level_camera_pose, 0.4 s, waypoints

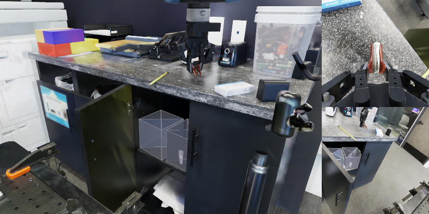R 120 196 804, 0 100 3, -97 0 -22, 26. Camera 248, 0 40 92, 100 0 0
R530549451500600503403500478026

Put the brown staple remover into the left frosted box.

R503552427508596527404500529000
